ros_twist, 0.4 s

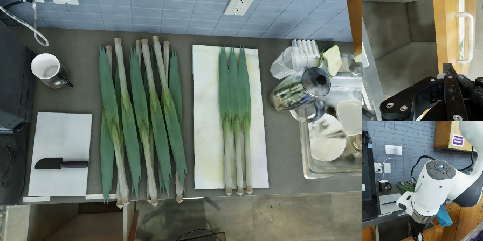R 229 426 140, 42 -5 -91, -87 25 -42, 0. Camera 489 141 998, 15 -16 -97, -16 -98 14

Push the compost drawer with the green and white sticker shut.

twist: {linear: {x: -0.046, y: 0.074, z: -0.078}, angular: {x: -0.13, y: -0.37, z: 0.12}}
gripper: {position: 0.000}
